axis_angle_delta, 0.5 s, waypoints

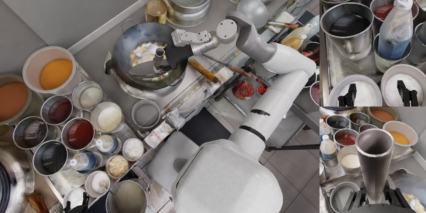R 408 -219 514, 58 67 -46, 81 -55 22, 30. L 365 432 230, 75 -32 -58, -39 -92 1, 72. Camera 195 34 1079, 17 -21 -96, -78 -63 0

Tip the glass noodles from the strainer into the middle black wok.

right position: -6.9 2.2 -4.0; rotation: -0.37 -0.72 0.59 21.0; gripper: 0.0
